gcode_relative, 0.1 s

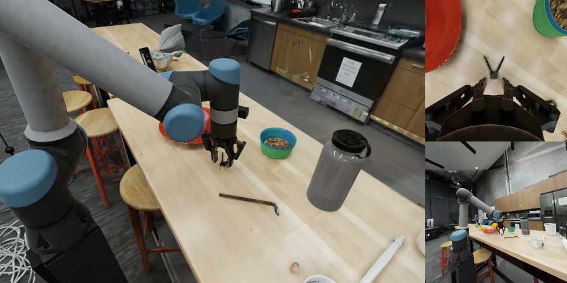R 425 -212 32, 0 0 -100, 26 -97 0, 40. Camera -4 -547 522, 60 52 -61, 66 -75 0

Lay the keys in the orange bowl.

G91 G1 X0.0 Y-0.1 Z-1.0
